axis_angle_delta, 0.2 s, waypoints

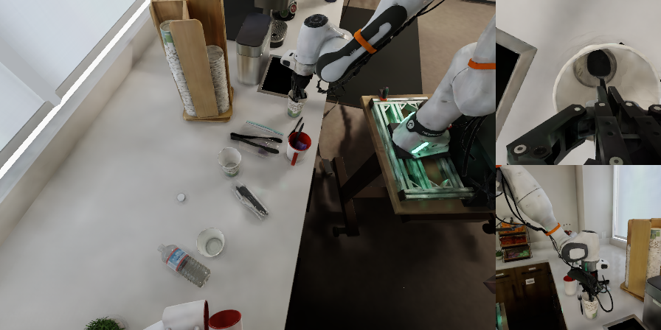R 481 -167 93, 0 -1 -100, -19 98 -1, 8. Camera 695 539 857, 0 -45 -89, -100 1 0

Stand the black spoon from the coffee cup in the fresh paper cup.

position: 0.0 0.1 0.0; rotation: 0.94 -0.33 0.03 0.4; gripper: 0.0
